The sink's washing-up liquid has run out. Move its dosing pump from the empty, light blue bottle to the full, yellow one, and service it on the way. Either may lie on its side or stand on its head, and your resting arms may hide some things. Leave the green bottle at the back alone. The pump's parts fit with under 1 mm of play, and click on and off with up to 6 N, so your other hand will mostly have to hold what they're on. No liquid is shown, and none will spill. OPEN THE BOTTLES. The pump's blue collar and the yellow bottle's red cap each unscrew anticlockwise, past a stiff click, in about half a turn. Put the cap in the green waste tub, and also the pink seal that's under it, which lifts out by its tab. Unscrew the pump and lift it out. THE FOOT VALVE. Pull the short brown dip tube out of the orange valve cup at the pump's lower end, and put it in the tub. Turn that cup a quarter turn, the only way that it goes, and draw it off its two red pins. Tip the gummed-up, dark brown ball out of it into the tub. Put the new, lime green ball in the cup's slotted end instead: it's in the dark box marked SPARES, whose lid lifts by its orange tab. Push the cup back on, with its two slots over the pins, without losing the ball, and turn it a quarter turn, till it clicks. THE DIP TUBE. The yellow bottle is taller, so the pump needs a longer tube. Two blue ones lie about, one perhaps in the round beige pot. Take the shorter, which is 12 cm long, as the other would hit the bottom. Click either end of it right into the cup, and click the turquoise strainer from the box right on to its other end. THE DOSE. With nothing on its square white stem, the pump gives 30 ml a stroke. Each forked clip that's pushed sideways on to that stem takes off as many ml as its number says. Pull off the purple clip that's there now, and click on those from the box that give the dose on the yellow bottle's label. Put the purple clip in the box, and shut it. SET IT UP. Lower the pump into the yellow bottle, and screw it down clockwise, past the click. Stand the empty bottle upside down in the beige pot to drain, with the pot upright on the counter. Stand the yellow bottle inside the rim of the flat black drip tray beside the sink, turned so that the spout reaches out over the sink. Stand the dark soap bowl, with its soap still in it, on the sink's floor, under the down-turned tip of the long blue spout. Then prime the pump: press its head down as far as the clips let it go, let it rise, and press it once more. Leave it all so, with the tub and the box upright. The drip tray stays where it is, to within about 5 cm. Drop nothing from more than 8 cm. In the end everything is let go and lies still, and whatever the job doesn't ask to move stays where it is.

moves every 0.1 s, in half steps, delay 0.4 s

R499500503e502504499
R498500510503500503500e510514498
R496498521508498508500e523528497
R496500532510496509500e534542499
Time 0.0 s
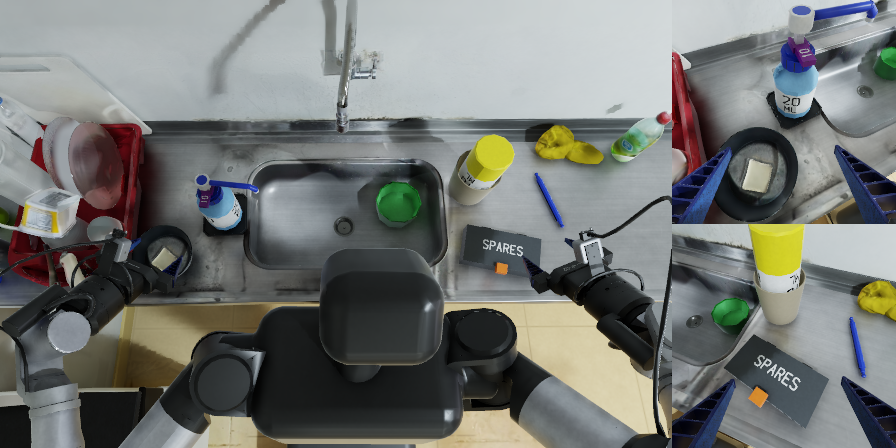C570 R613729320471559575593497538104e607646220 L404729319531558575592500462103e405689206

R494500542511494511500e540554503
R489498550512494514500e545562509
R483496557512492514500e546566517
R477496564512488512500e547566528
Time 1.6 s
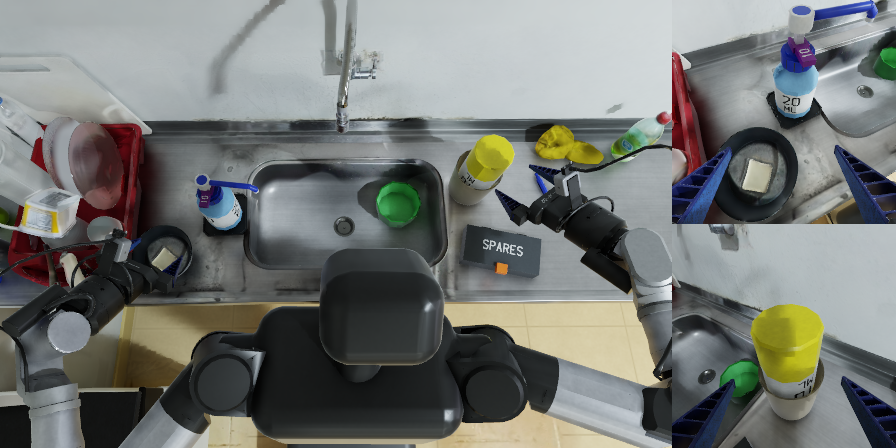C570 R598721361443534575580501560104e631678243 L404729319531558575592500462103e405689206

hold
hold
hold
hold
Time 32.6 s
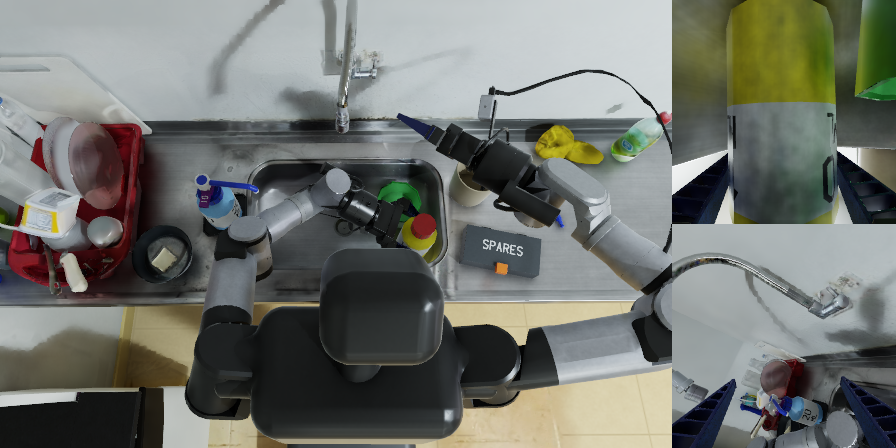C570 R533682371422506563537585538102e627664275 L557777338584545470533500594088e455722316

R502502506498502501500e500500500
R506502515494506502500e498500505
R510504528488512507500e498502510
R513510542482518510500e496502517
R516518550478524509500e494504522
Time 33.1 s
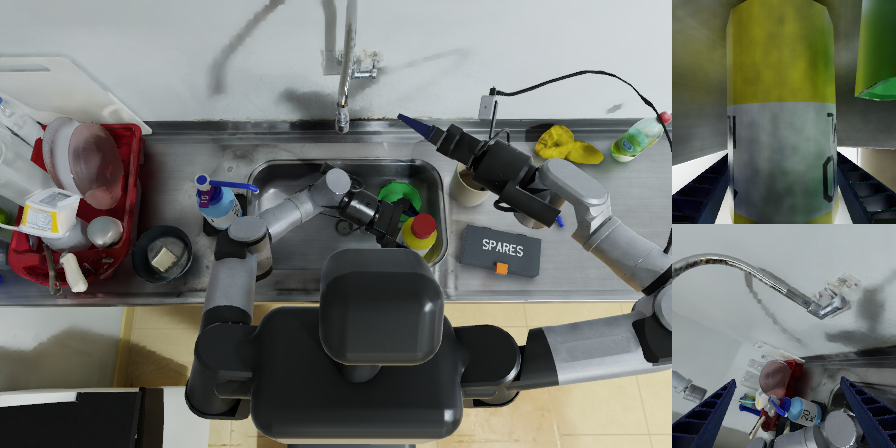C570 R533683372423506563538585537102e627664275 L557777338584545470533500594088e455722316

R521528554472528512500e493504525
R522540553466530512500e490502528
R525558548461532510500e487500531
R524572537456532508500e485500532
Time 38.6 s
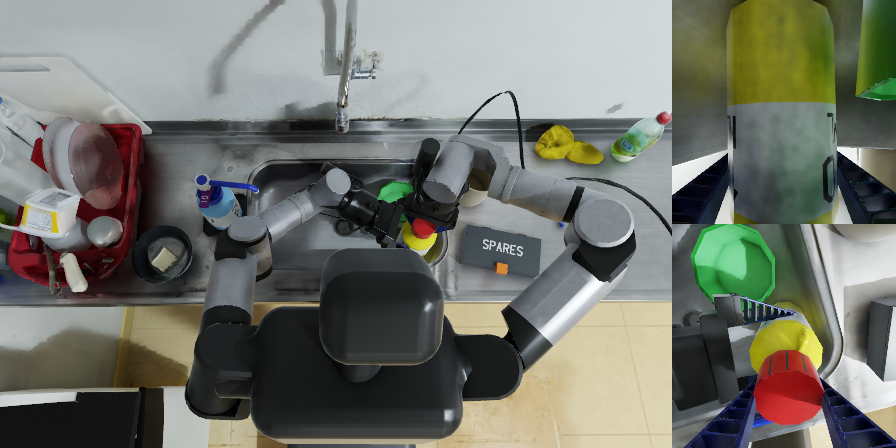C570 R554755340500600500599500484056e605667309 L557777338584545470533500594088e455722316

R502500499499406498490
R501500497500408500490
R501500497500408500490
R501500497500406500490
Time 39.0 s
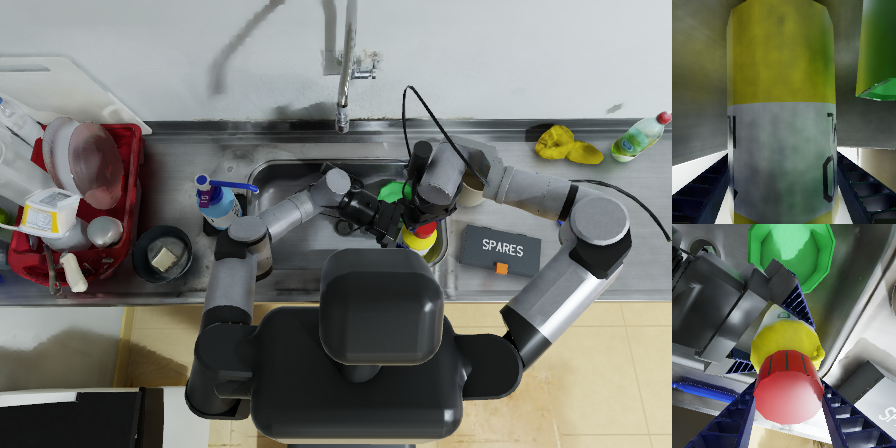C570 R554755340500600500585500553056e604668310 L557777338584545470533500594088e455722316

R502500499500406500490
R504498498499408498490
R504498498499408498490
R502500499500448500490
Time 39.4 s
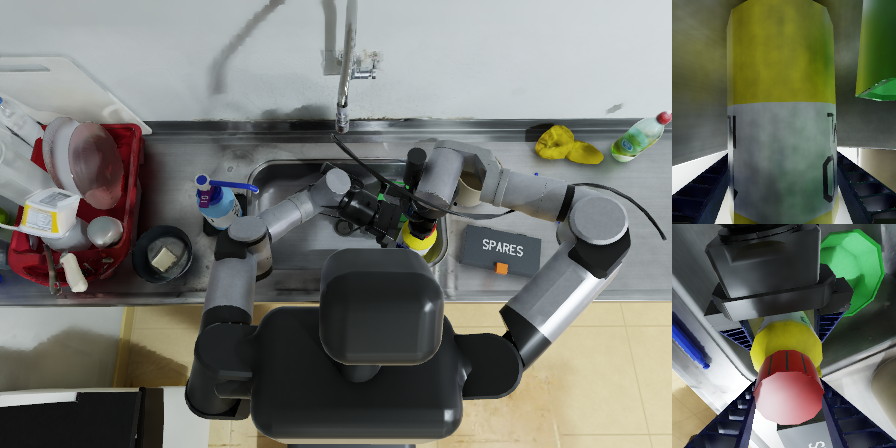C570 R553755340499600500528500596056e604668310 L557777338584545470533500594088e455722316

R502500499500490500490
hold
hold
R503482501e502492495
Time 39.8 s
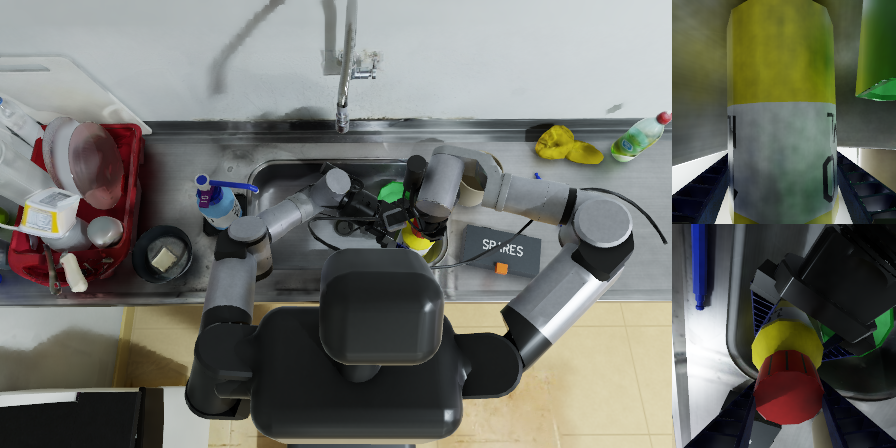C570 R554755340500600500470500595056e605668309 L557777338584545470533500594088e455722316

R503446501e502478490
R501436502e504472488
R496462506e503484492
R500488504
R499496503
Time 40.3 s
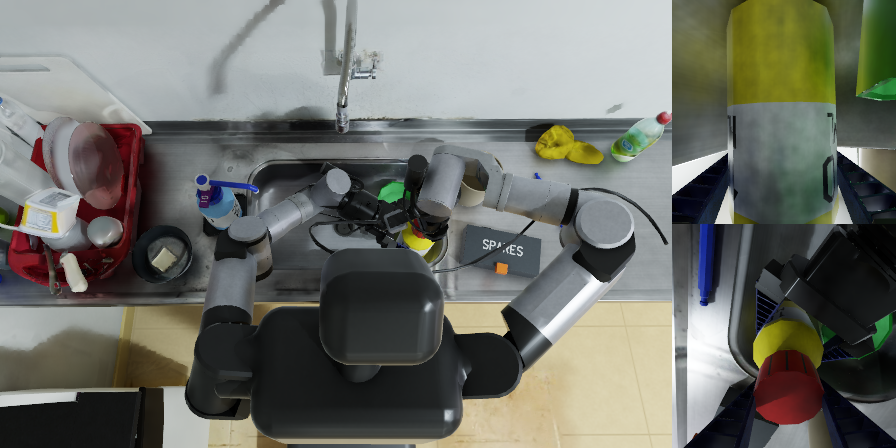C570 R554750339501600498470502595056e606667309 L557777338584545470533500594088e455722316

hold
hold
R498498510503504501490e500502500
R491500530505514502490e493510509
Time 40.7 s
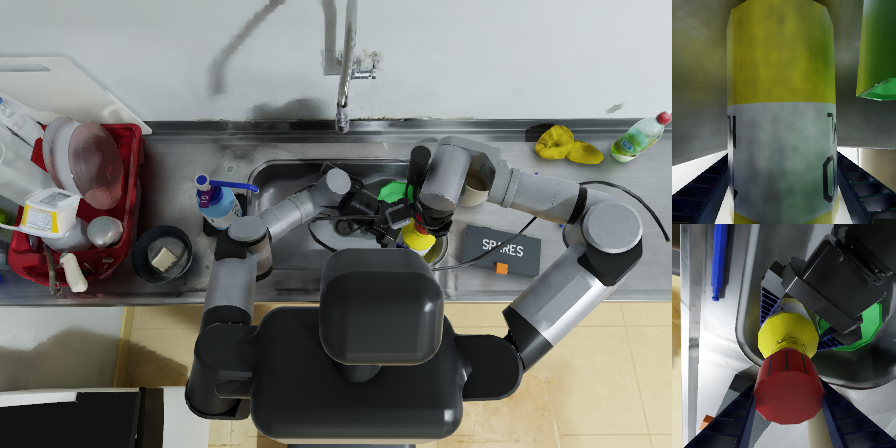C570 R554746340500600499470501595056e605665308 L557777338584545470533500594088e455722316

R482504555510526502490e481520523
R473506576511538506490e472530531
R468512589512550508490e463542537
R467518596510560509490e454554541
R465528593507568512490e450562541
R471542586505576513490e449570534
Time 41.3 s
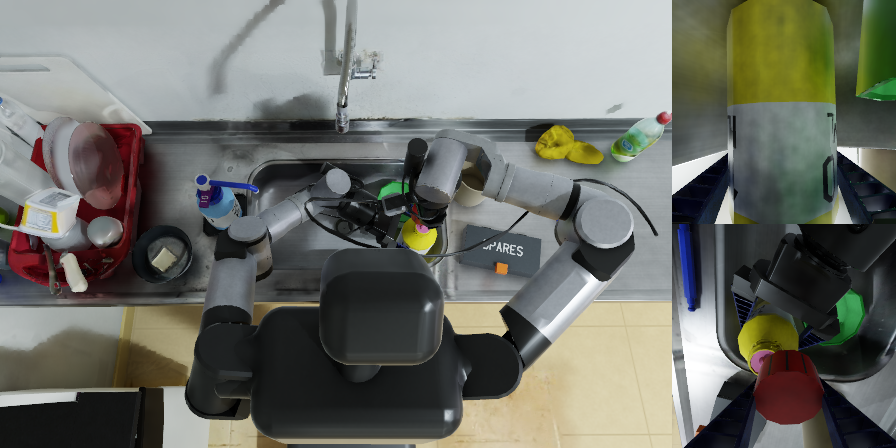C570 R550747352498600507494493600056e600671313 L557777338584545470533500594088e455722316

R479556569500580511490e447574529
R488570548494580511490e446576521
R495580530489580509490e449576513
R502586510485576506490e448570506
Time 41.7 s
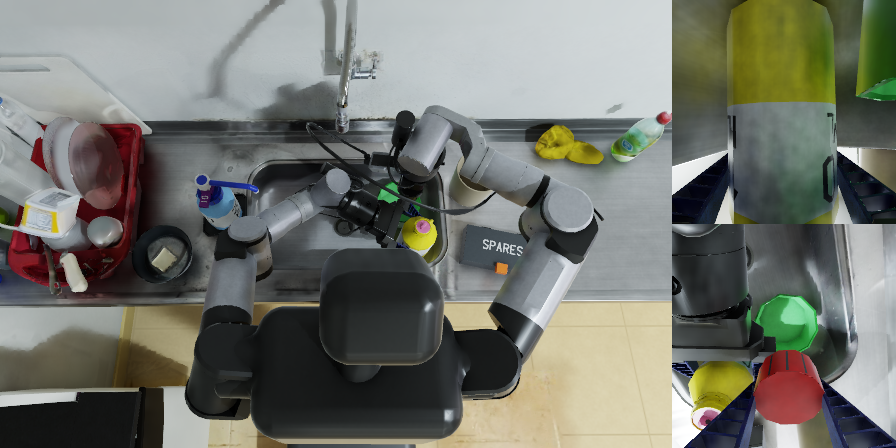C570 R544752369496599514538488592056e592681319 L557777338584545470533500594088e455722316

R503584492484566502490e455562501
R506574482483556501490e462552498
R502558480487542499490e471538497
R503536486491524499490e484522498
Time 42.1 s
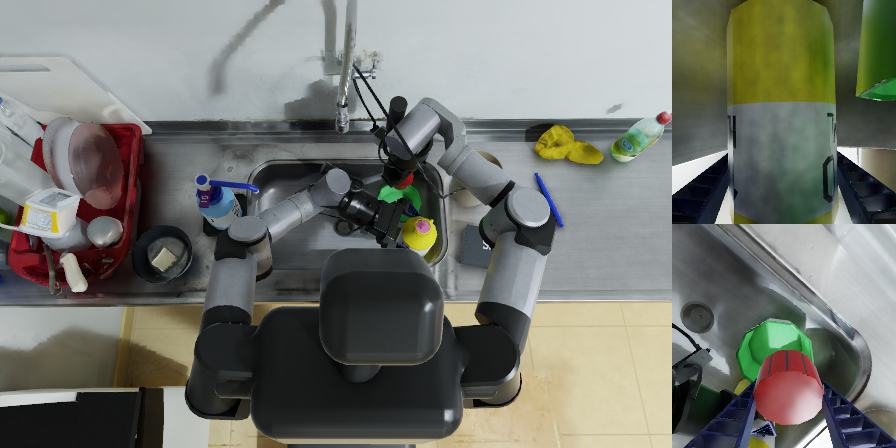C570 R542768377498600510583497555056e582696323 L557777338584545470533500594088e455722316

R500514494496508500490e493508499
hold
hold
hold
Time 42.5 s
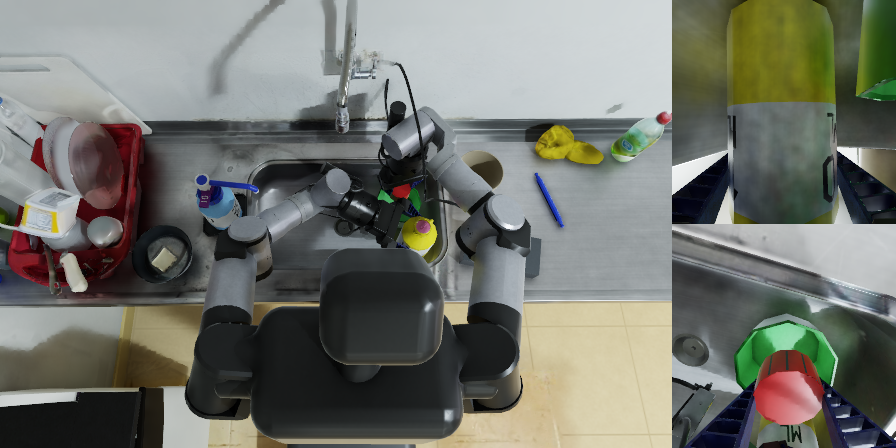C570 R543780373500600500596500527056e575704323 L557777338584545470533500594088e455722316

hold
R498530501e494514496
R497586499e481538491
R500604489e478546488
R504558488e490526491
R503514497
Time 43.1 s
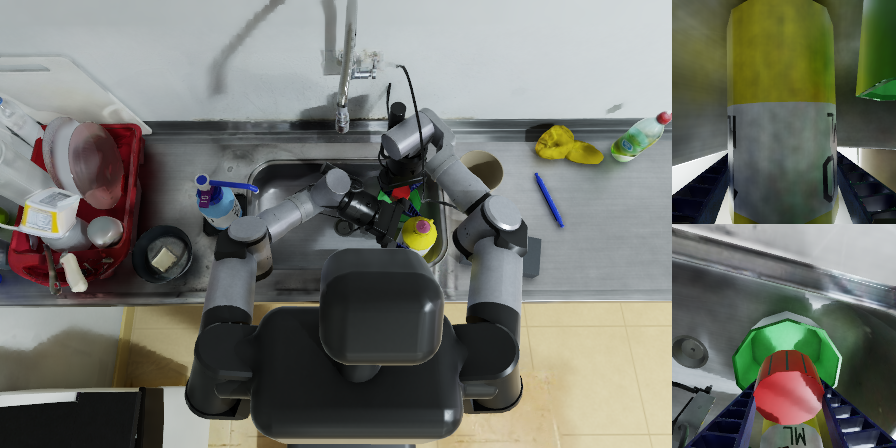C570 R543782374500600501596500527056e574706322 L557777338584545470533500594088e455722316

hold
hold
hold
R500502500500500500514
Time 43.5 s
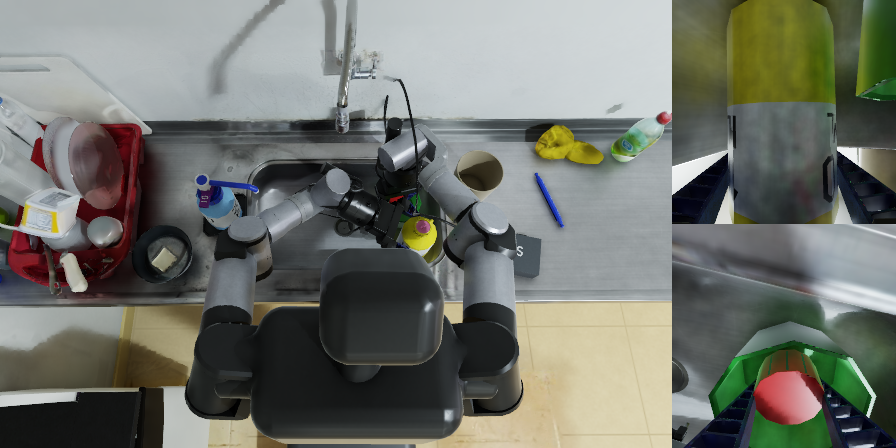C570 R543795372500600500596500526056e571711321 L557777338584545470533500594088e455722316

R500502500500500500509
R500500500500500500506
hold
hold
hold
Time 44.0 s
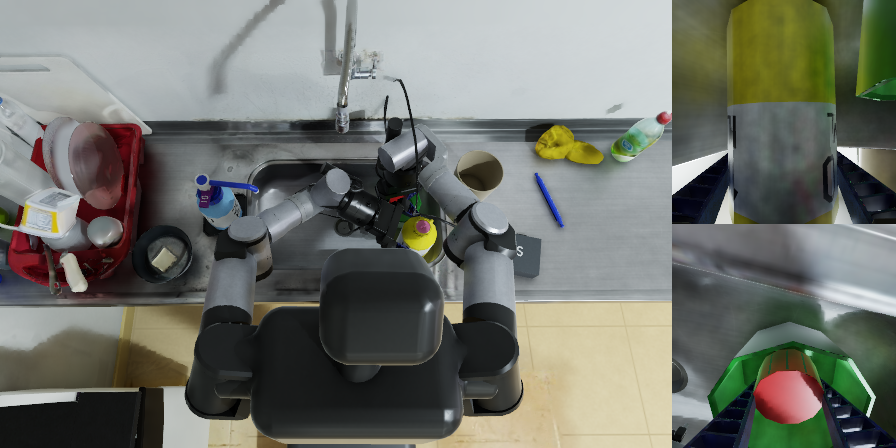C570 R543795372500600500596500526064e571711321 L557777338584545470533500594088e455722316

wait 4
R499456507e511480506
R495358513501500502500e527430519
R498282510e542390522
R502314499e534406514
R499416498e512456504
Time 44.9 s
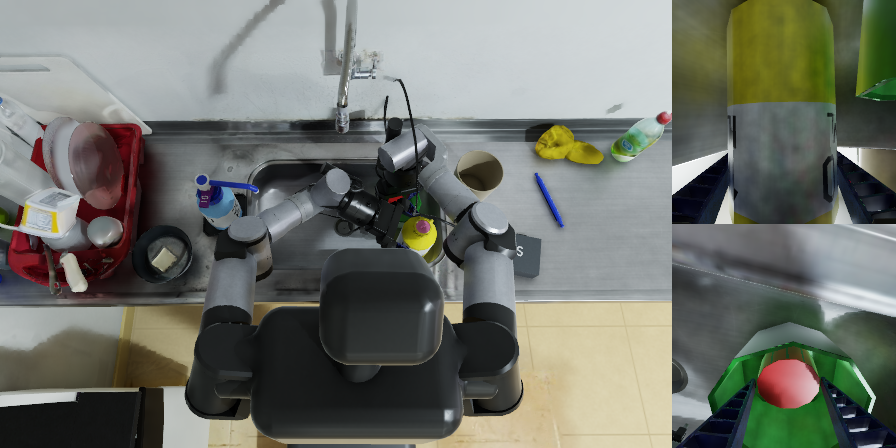C570 R543792372500600499596500526064e572707322 L557777338584545470533500594088e455722316

R499484498
hold
hold
hold
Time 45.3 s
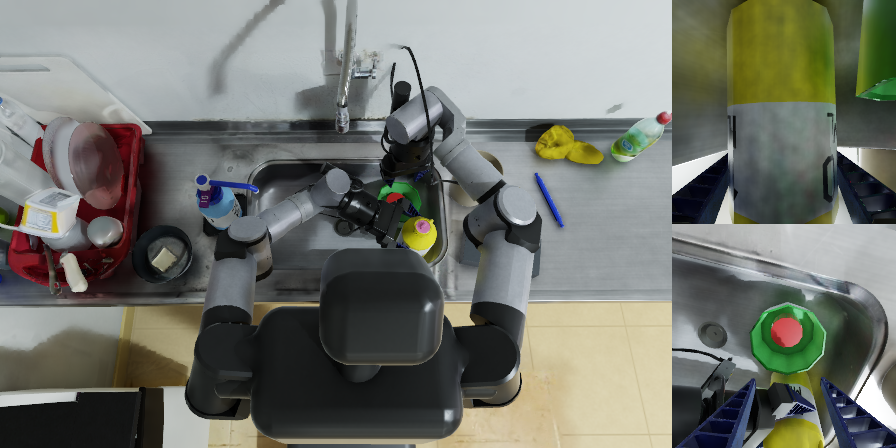C570 R543759372499600500596501527064e578694324 L557777338584545470533500594088e455722316

R503498501e500498500
R504494500500508500500e508494499
R509488496501516502500e518486497
R513482495503522503500e532480493
R517478489502528504500e539476490
R518476482500532504500e543472489
